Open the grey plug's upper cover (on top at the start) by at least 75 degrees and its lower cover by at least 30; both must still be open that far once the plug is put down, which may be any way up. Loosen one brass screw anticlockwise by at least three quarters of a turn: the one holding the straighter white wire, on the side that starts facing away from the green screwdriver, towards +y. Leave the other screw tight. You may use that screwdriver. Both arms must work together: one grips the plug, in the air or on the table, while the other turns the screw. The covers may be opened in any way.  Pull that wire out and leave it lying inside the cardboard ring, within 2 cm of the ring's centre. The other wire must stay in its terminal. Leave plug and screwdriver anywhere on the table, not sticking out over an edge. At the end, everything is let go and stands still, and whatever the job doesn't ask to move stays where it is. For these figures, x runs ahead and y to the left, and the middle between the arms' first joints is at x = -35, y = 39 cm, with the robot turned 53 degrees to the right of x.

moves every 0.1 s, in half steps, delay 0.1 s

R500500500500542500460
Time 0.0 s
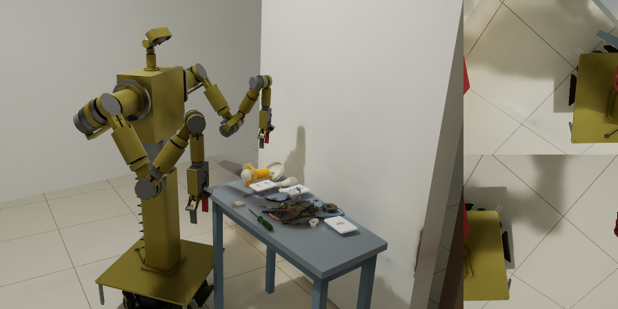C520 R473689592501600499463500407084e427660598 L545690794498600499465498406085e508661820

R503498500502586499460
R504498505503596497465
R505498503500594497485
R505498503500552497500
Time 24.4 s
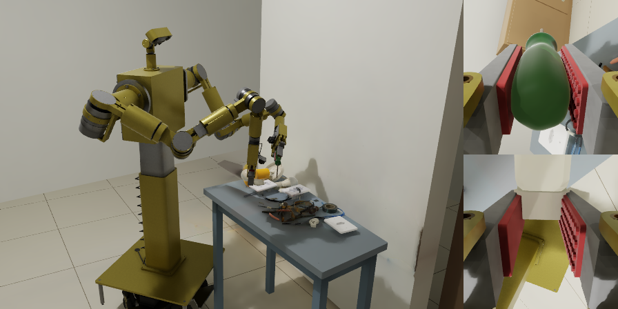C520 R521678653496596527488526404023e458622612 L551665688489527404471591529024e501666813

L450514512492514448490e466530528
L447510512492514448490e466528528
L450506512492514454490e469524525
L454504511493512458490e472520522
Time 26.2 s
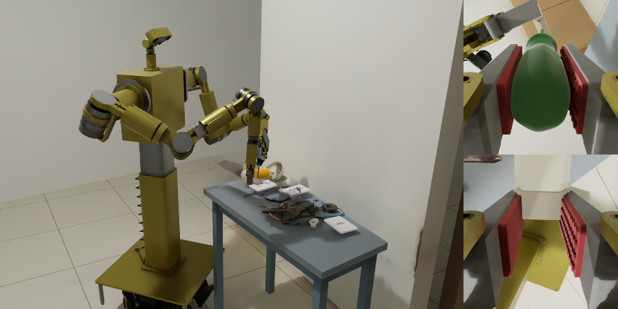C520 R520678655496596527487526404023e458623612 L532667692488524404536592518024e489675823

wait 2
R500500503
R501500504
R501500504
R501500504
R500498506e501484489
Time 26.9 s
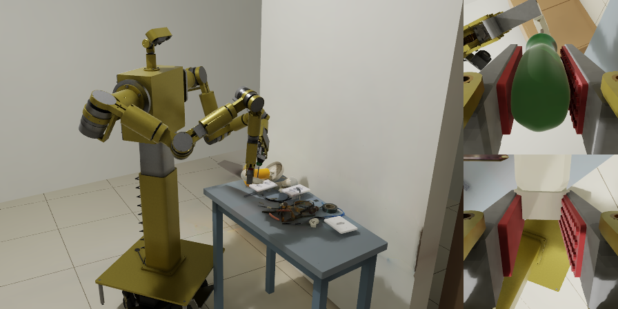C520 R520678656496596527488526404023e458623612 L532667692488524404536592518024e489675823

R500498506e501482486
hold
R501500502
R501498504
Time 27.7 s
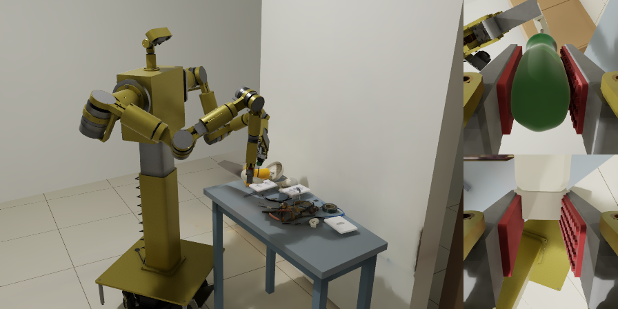C520 R520678657495596526486525404023e458620611 L532667692488524404536592518024e489675823

R500500500
R500500506
hold
R500502503
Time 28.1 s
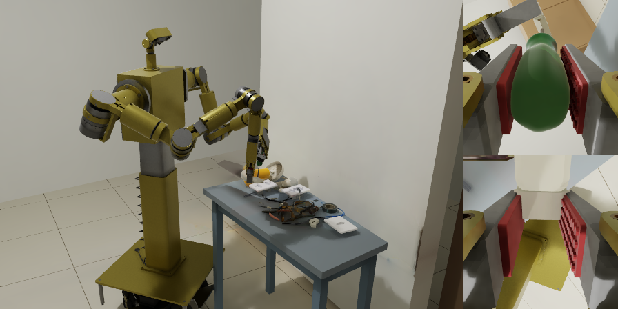C520 R520678657496596526486525404023e458619610 L532667692488524404536591518024e489675823

R498506504
R500504506
R500504506
R500506506
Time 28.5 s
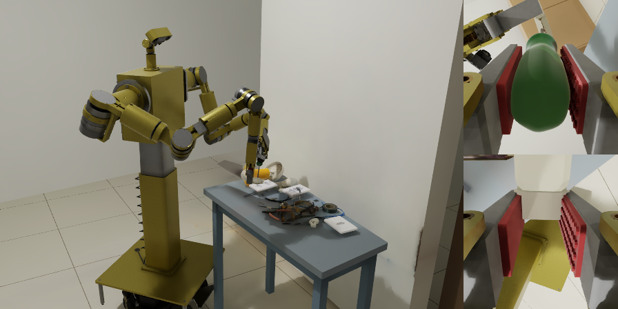C520 R520678657496597526486525404023e458619610 L532668693489524404536591519024e489675823

R498506504e499494490
R498504504e498490489
R500502500
R501502502
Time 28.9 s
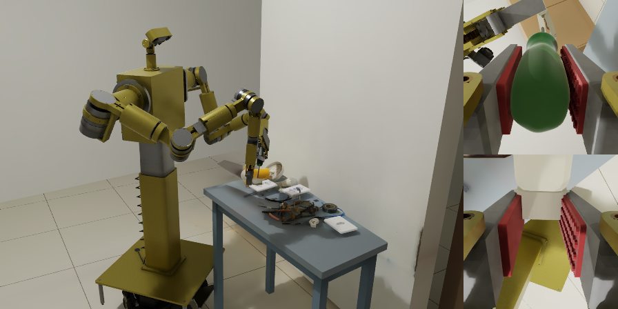C520 R520680658495597526486525404023e458619609 L533668693489524404537591519024e489675823

R501504504
R501504504
R501504504
R501504504
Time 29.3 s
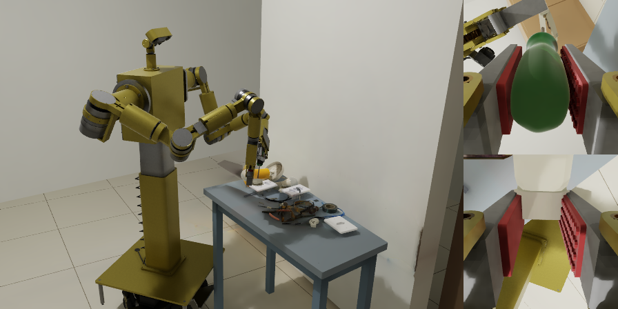C520 R520681658496597526486525404023e458619609 L533668693489524404537591519024e489675823

hold
R501502502e500490494
R503504503e500490494
R503504503
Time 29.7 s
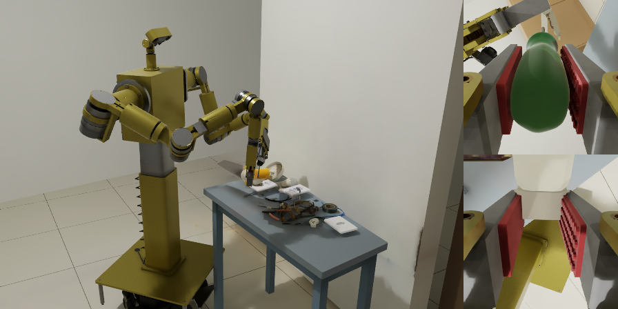C520 R520682658495597526486525404023e458618608 L533668693489524404537591519024e489675823

R503502503
R503502503
hold
hold
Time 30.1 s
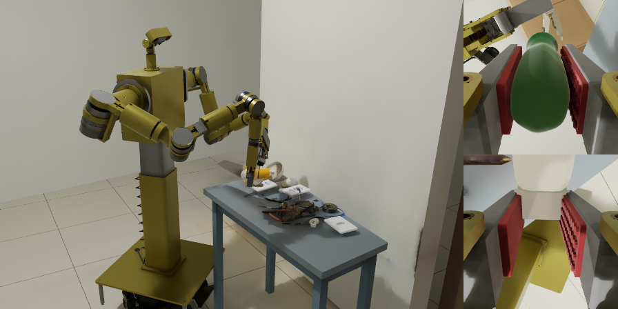C520 R521682658495597526486525404023e458618608 L533668693489524404537591519024e489675823

hold
hold
hold
hold
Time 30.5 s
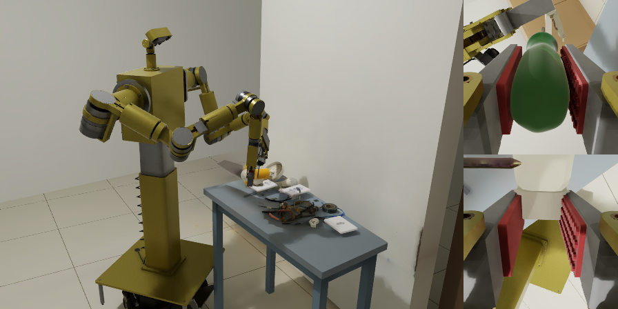C520 R521682659495596526487525404023e458618608 L532667692489524404537591518024e489675823

R498502489
R494502478
R493490483
R491478489
R496482501
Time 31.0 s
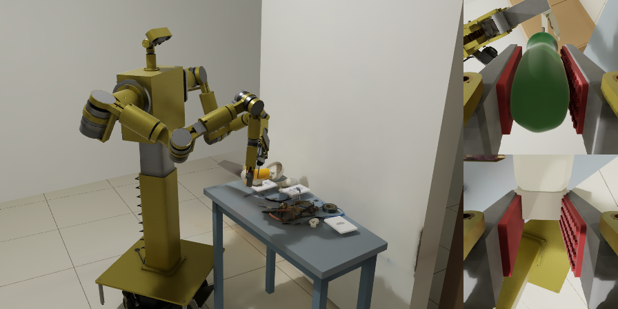C520 R520681657496596526488526404023e457618607 L532667692489524404537591518024e489675823

R501492507
R502496511
R502496514
R501508510
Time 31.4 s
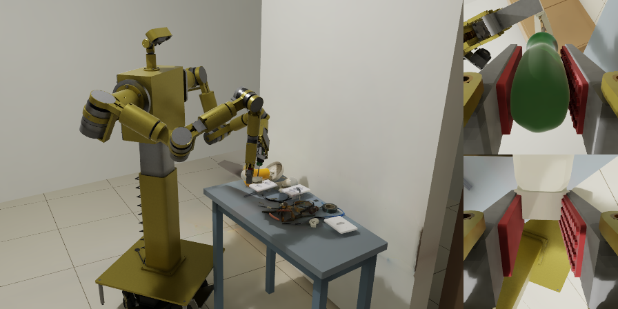C520 R520678658496596527488526404023e458617607 L532667692489524404537591518024e489675823

R500518506
R500520506
R498512504
R504508502
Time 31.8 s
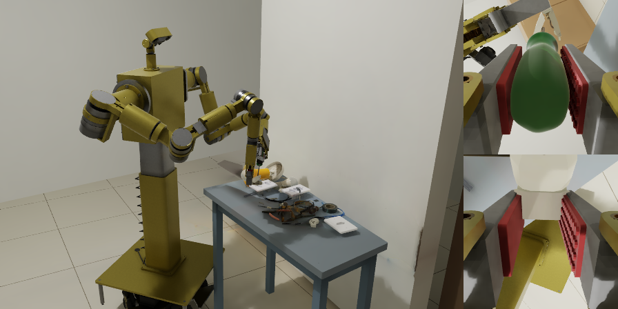C520 R520681660496596527488526404023e458619608 L532668692489524404537591518024e489675823

R508510501
R506506500
R506506500
R508508501
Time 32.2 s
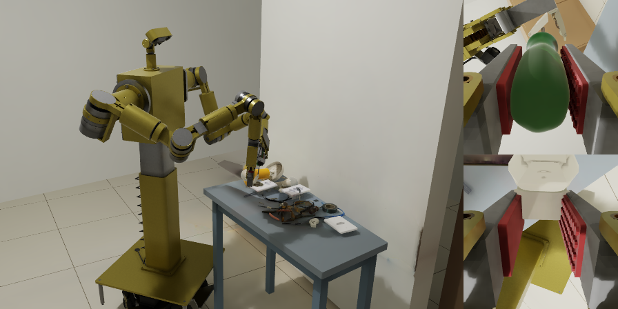C520 R521683660496596527487526404023e458619609 L532668692489524404537591518024e489675823

R508506501
R499494498
R489484496
R492480494
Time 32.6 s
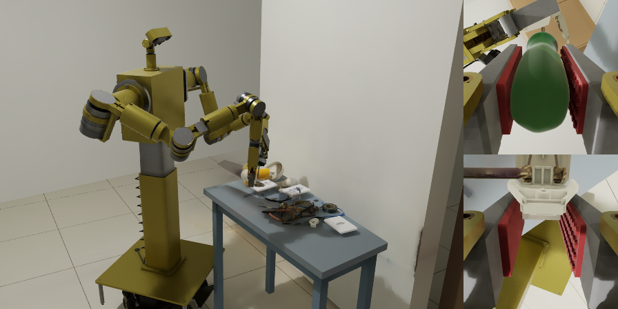C520 R522683660496596527488526404023e458618610 L532668692489524404537591518024e489675823

R498480494
R500488497
hold
hold
